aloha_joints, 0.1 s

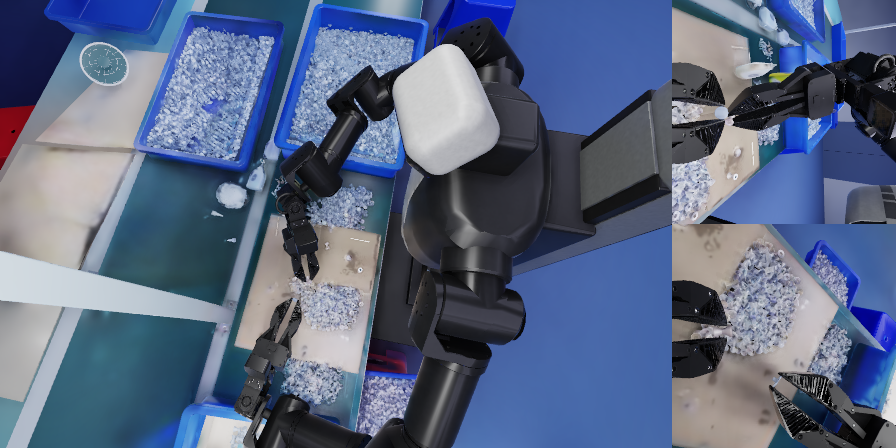R joints -46 -17 73 -103 3 36 61, 299 167 89, -22 59 -78, 87 48 11, 12. L joints -12 60 -35 -73 44 -31 -86, 317 246 129, -15 -94 -29, -99 16 0, 13. Camera 192 299 1047, 6 -30 -95, -98 -19 0
[-0.214, 1.048, -0.614, -1.272, 0.768, -0.542, -1.501, 0.14, -0.806, -0.297, 1.269, -1.790, 0.052, 0.620, 1.069, 0.13]

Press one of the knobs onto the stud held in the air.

[-0.217, 1.051, -0.622, -1.271, 0.772, -0.545, -1.498, 0.00, -0.722, -0.317, 1.205, -1.871, 0.027, 0.720, 0.981, 0.00]
